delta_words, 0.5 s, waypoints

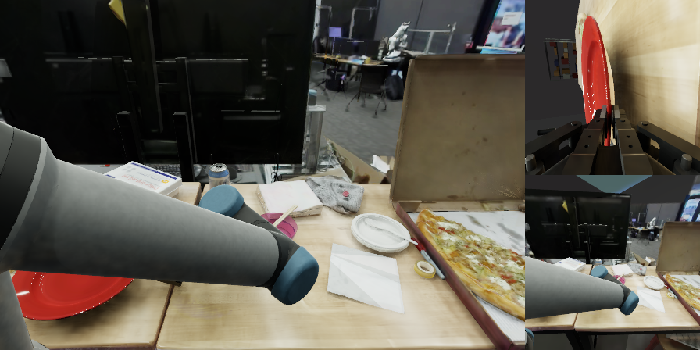R -258 473 431, -95 31 5, 31 95 -1, 6. Camera 525, 1 48 88, 100 -2 0

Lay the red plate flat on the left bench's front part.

R left 3 down 10 near 2 tipright 6 close 6
